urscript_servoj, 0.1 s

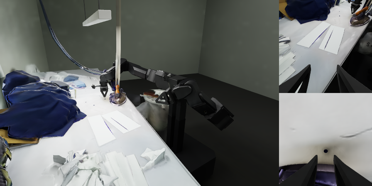R joints -115 60 118 -101 -114 -58 75, 534 -382 36, 0 0 -100, -37 -93 0, 30. L joints 69 -69 -31 82 120 -44 -87, 522 365 251, 38 -77 -51, -90 -44 0, 49. Torso joints 200. Base. Camera 1056 994 585, -51 -79 -34, -84 55 0
servoj([-2.0106, 1.0503, 2.0656, -1.7554, -1.9886, -1.0040, 1.3030]) # right
rq_move(180) # right
servoj([1.2059, -1.1963, -0.5443, 1.4238, 2.1001, -0.7672, -1.5194]) # left
rq_move(129) # left
set_torso([0.200])
set_base([0.000, 0.000, 0.0000])

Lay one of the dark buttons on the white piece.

servoj([-2.0041, 1.0518, 2.0620, -1.7554, -1.9898, -1.0047, 1.2948]) # right
rq_move(127) # left
set_base([0.000, 0.000, 0.0002])
